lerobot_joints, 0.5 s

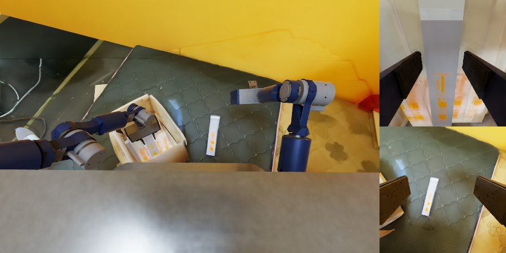R joints -86 105 85 -121 -14 93 -7, 534 -213 363, 54 3 -84, 7 -100 0, 86. L joints -122 -108 123 -11 -5 47 -62, 494 221 36, 0 0 -100, 48 -88 0, 55. Torso joints 38. Base. Camera 119 -2 945, 45 0 -89, 1 -100 0
{"right_j1.pos": -85.8, "right_j2.pos": 104.9, "right_j3.pos": 85.2, "right_j4.pos": -120.9, "right_j5.pos": -13.6, "right_j6.pos": 92.9, "right_j7.pos": -6.8, "right_grip.pos": 100, "left_j1.pos": -122.1, "left_j2.pos": -108.3, "left_j3.pos": 122.5, "left_j4.pos": -11.0, "left_j5.pos": -4.9, "left_j6.pos": 47.3, "left_j7.pos": -62.0, "left_grip.pos": 64, "t1.pos": 38.5, "forward.pos": 0.0, "left.pos": 0.0, "turn_left.pos": 0.0}

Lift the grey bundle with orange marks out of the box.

{"right_j1.pos": -85.7, "right_j2.pos": 105.0, "right_j3.pos": 85.2, "right_j4.pos": -121.1, "right_j5.pos": -13.7, "right_j6.pos": 93.3, "right_j7.pos": -6.9, "right_grip.pos": 100, "left_j1.pos": -122.1, "left_j2.pos": -108.2, "left_j3.pos": 123.5, "left_j4.pos": -11.0, "left_j5.pos": -5.7, "left_j6.pos": 47.3, "left_j7.pos": -62.2, "left_grip.pos": 57, "t1.pos": 38.5, "forward.pos": 0.0, "left.pos": 0.0, "turn_left.pos": 0.0}
